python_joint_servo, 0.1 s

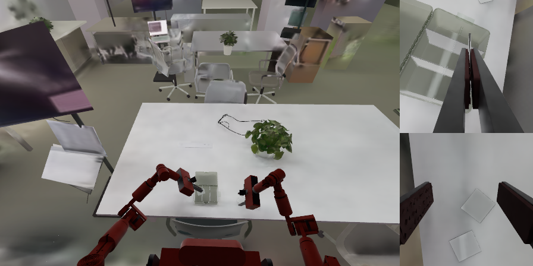R joints 152 -78 -112 -81 50 118 -51, 435 -197 101, 14 31 -94, 99 -6 12, 61. L joints -136 -89 134 -82 -62 80 15, 475 44 124, -1 -69 -73, -92 -27 27, 1. Camera -63 16 1156, 71 3 -71, 3 -100 -1
right.servo_j([2.650, -1.367, -1.959, -1.415, 0.877, 2.053, -0.898])
right.gripper.move(0.061)
left.servo_j([-2.371, -1.547, 2.344, -1.434, -1.080, 1.395, 0.264])
left.gripper.move(0.001)

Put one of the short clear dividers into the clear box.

right.servo_j([2.716, -1.301, -2.077, -1.303, 0.890, 2.096, -1.145])
right.gripper.move(0.060)
left.servo_j([-2.436, -1.517, 2.393, -1.418, -1.086, 1.455, 0.487])
left.gripper.move(0.000)
